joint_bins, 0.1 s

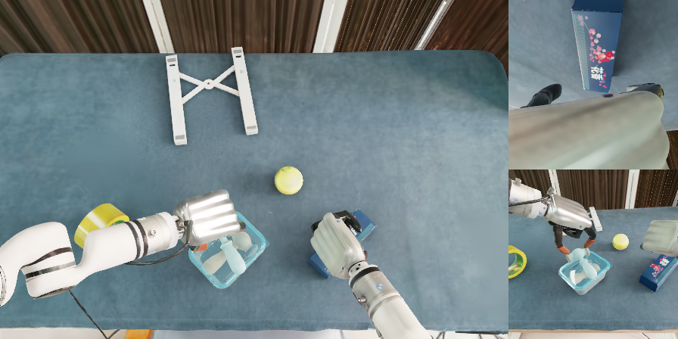R joints 51 -76 -1 -110 -42 63 -103, 400 -234 97, 26 -44 -86, 75 65 -11, 84, tips 3 87 132, -1 154 139, -16 90 98, -25 93 73, -49 92 72. L joints -76 -70 -3 -87 97 24 1, 401 28 130, 0 -1 -100, 47 -88 1, 46, tips -26 85 125, -17 125 154, 4 76 101, 21 83 94, 39 86 86. Camera 224 -33 866, 40 -2 -92, -3 -100 1

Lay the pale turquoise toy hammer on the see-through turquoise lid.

128 127 127 130 128 127 127 216 128 128 128 128 128 128 128 128 128 128 128 128 128 128 128 128 128 128 129 129 128 127 115 128 128 128 128 128 128 128 128 128 128 128 128 128 128 128
